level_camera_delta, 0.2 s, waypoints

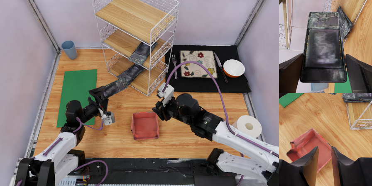R 54 764 378, -71 40 59, 64 1 77, 23. L -180 804 465, 70 17 69, 8 95 -31, 75. Camera 971, -2 86 51, 100 2 0

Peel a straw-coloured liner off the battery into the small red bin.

R484491512502503501499 L536480491543510531460
